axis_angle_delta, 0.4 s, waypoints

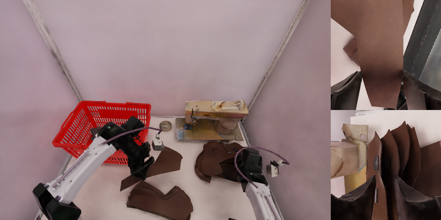R 305 -432 140, 58 -58 -57, -71 -2 -70, 25. L 214 58 240, -15 -55 -82, -91 -25 33, 57. Camera -68 -22 878, 71 -2 -71, -3 -100 0

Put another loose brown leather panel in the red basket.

right position: 1.5 -1.1 -0.5; rotation: -0.22 -0.82 0.52 0.5; gripper: 2.6
left position: 4.4 3.5 7.4; rotation: -0.24 0.13 0.96 33.6; gripper: 4.2
